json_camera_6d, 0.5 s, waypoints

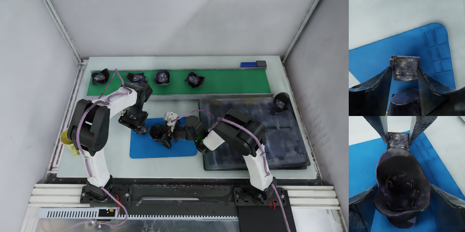R -60 76 1021, -92 -12 38, 30 -83 46, 76. L -159 54 1025, -24 49 84, 32 -77 55, 39. Camera 950, -2 -50 -86
{"right": {"position": [-0.060, 0.076, 1.021], "rotation": [-0.258, -0.540, -0.801, 0.305, -0.832, 0.463], "gripper": 0.076}, "left": {"position": [-0.159, 0.054, 1.025], "rotation": [-0.916, -0.401, -0.026, 0.322, -0.772, 0.547], "gripper": 0.039}}

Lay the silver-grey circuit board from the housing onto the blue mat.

{"right": {"position": [-0.059, 0.079, 1.024], "rotation": [-0.271, -0.550, -0.790, 0.304, -0.828, 0.472], "gripper": 0.062}, "left": {"position": [-0.160, 0.054, 1.030], "rotation": [-0.909, -0.414, -0.044, 0.329, -0.780, 0.533], "gripper": 0.028}}
